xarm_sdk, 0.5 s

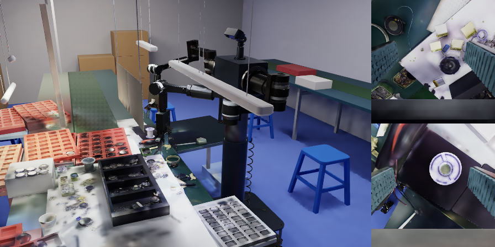R 420 -419 142, 17 14 -98, 61 -79 0, 82. L 497 97 161, 1 -1 -100, 65 76 0, 77. Camera 942 1677 896, -32 -88 -34, -94 34 0
right.set_servo_cartesian([419.7, -419.4, 141.6, -180.0, -12.8, 37.9])
right.set_gripper_position(830)
left.set_servo_cartesian([496.7, 97.3, 160.7, 179.8, 0.8, 139.1])
left.set_gripper_position(777)

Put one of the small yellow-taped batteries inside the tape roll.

right.set_gripper_position(850)
left.set_servo_cartesian([517.8, 122.6, 168.2, 179.8, 0.1, 139.7])
left.set_gripper_position(849)
